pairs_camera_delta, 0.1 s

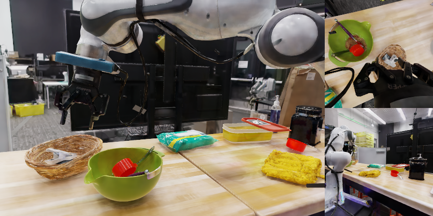R -237 47 592, -17 98 -9, -98 -18 -11, 71. Camera 318, 3 -98 -17

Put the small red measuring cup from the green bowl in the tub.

position x=+89 y=+11 z=-10 rotation rx=+11.8 ry=-25.1 rz=-7.3
